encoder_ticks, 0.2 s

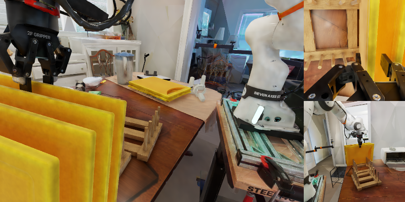R joints 39 29 -1 -93 11 130 34, 549 461 305, 1 19 -98, 4 98 19, 38. Camera 258 657 420, 25 -88 -41, -95 -30 7
2493,2375,2031,991,2169,3522,2432,38

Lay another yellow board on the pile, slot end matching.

2486,2401,2043,994,2182,3546,2407,38
